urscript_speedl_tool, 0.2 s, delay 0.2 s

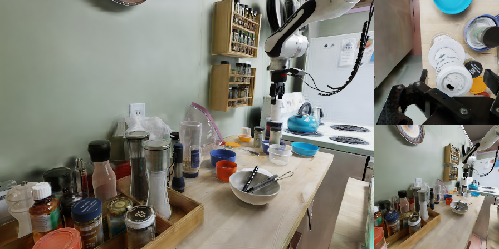R 463 108 1024, 0 100 0, -67 0 -74, 84. Camera 334, 0 21 98, 100 -1 0

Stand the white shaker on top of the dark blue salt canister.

speedl(in_tool([0.000, 0.003, -0.127, 0.00, 0.00, 0.00]), a=5)
rq_move(1)
